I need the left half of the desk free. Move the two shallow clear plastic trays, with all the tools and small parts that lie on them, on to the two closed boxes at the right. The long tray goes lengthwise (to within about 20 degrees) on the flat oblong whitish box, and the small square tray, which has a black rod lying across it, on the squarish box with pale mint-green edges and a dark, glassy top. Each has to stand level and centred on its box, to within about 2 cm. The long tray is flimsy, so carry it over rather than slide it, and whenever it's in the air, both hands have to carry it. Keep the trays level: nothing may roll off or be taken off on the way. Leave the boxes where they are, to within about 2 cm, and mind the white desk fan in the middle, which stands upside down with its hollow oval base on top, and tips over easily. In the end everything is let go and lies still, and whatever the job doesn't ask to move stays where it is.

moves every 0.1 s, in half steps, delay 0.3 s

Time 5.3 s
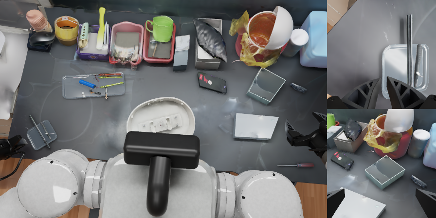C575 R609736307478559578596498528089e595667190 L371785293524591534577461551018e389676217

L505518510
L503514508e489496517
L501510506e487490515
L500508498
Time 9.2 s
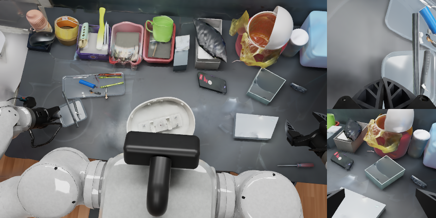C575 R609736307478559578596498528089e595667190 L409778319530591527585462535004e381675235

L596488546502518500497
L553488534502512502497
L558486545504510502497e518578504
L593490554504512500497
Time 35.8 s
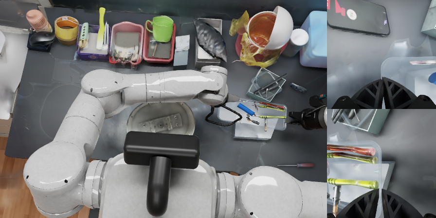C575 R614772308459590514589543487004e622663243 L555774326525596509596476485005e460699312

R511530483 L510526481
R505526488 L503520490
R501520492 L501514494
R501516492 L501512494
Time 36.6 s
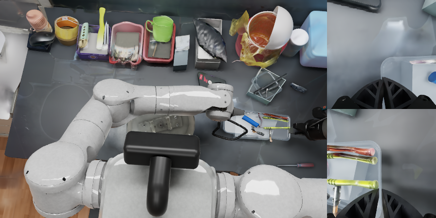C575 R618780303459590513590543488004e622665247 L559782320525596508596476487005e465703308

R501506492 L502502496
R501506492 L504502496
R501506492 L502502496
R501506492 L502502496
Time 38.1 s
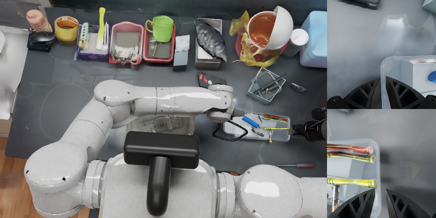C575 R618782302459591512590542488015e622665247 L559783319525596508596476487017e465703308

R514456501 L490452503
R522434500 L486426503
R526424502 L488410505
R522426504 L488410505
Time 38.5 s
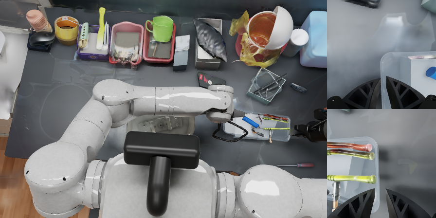C575 R620778301459591510590542488015e622664244 L558778317524597508596477487017e464702309

R516438505 L493422507
R510450505 L497436506
R506468503 L499458506e496458526
R502478504 L499472506e496454526
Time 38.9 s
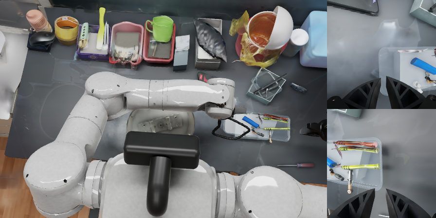C575 R625765300459591511590542488015e622662237 L556762317525597508596476487017e461698313

R500488504 L495484512
R500494504 L499492510
R500496504 L500498504
R500496504
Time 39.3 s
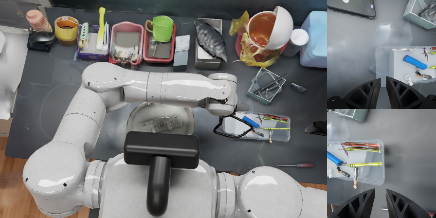C575 R625760300459591511590542488015e621661234 L556756317525596508596476487017e460692316

R500496504 L498500504
R498498504 L498500504
R500498502
hold
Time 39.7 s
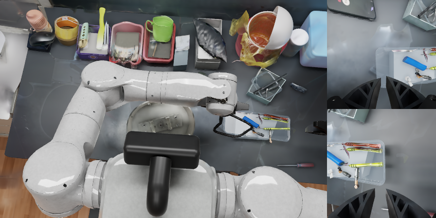C575 R625760300459590512590542488015e621661234 L556756317525596508596476487017e460692317

hold
hold
hold
hold
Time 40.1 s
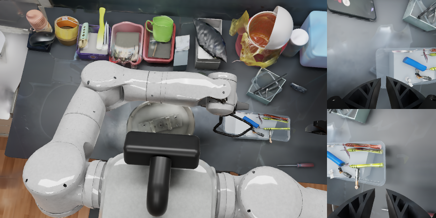C575 R625760300459590512590542488015e621661234 L556756318525596508596476487017e460692317

hold
hold
hold
hold
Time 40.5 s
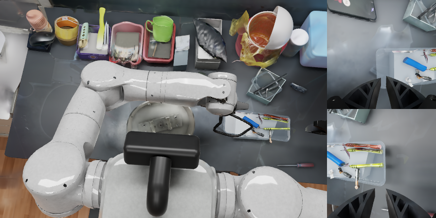C575 R625760300459590512590542488015e621661234 L556756318525596508596476487017e460692317

done
